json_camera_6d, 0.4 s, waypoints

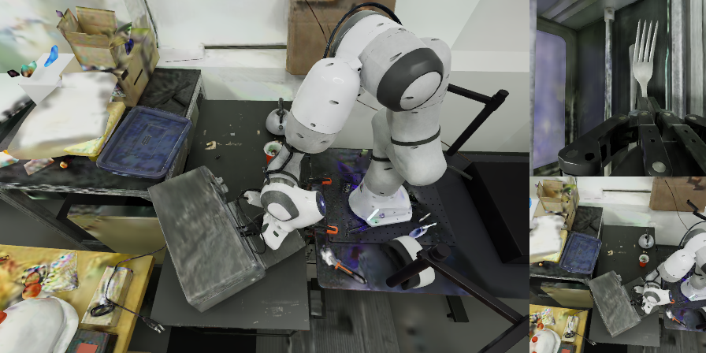R -98 202 915, -73 38 57, 64 9 76, 6. Camera 950, 0 -56 -83
{"arm": {"position": [-0.098, 0.202, 0.915], "rotation": [-0.236, -0.920, 0.312, 0.642, 0.094, 0.761], "gripper": 0.006}}

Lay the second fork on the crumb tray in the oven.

{"arm": {"position": [-0.106, 0.209, 0.920], "rotation": [-0.223, -0.923, 0.313, 0.635, 0.106, 0.765], "gripper": 0.017}}
